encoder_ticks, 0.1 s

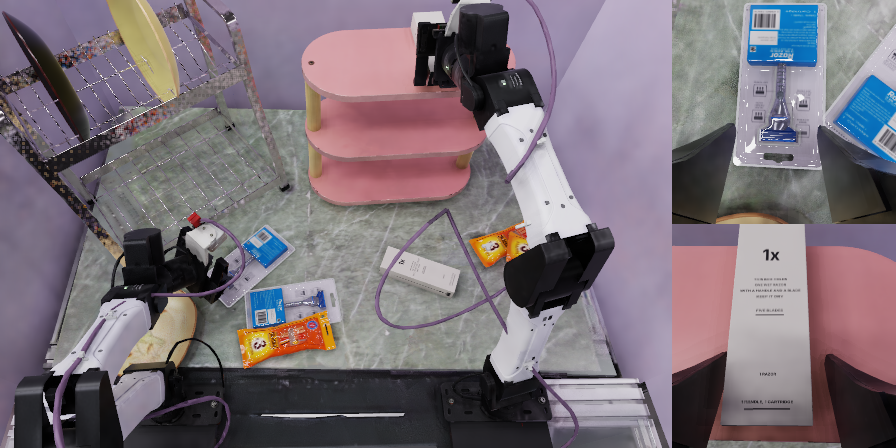R joints 14 106 120 -36 9 4, 517 -199 378, 92 7 -37, 7 -100 0, 80. L joints 3 59 20 -4 37 30, 257 230 79, 62 -58 -53, -68 -73 -1, 69. Camera -176 11 958, 52 -2 -85, -2 -100 1
2208,3253,3411,1634,2153,2089,80,2084,2721,2274,2006,2474,2389,69

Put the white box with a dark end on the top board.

2222,3176,3378,1603,2167,2089,80,2087,2821,2215,2146,2477,2395,70
